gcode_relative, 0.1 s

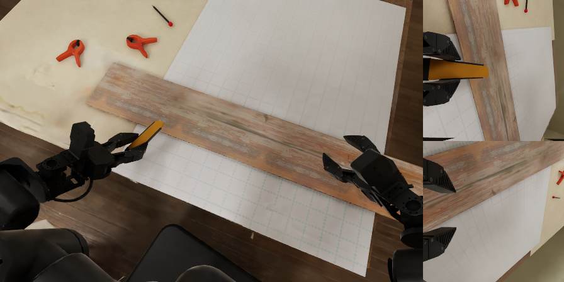R 515 -84 176, 52 53 -67, 85 -30 43, 60. L 266 391 94, 77 -10 -62, -12 -99 1, 35. Camera 142 56 792, 32 21 -92, 55 -84 0

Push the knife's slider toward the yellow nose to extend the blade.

T1 G91 G1 X0.2 Y2.8 Z1.6 A-0.8 B-0.3 C0.6 S60.3
T2 G91 G1 X3.0 Y-5.9 Z1.3 A-0.2 B-0.3 C-0.6 S0.1
